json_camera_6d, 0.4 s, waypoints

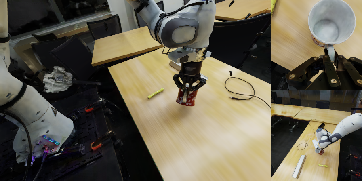R 229 15 566, 9 81 58, 86 23 -45, 13. Camera 558, -17 -73 -67
{"arm": {"position": [0.229, 0.015, 0.566], "rotation": [0.494, -0.544, 0.678, 0.865, 0.225, -0.449], "gripper": 0.013}}

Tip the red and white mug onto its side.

{"arm": {"position": [0.252, -0.002, 0.566], "rotation": [0.267, -0.328, 0.906, 0.961, 0.023, -0.275], "gripper": 0.000}}
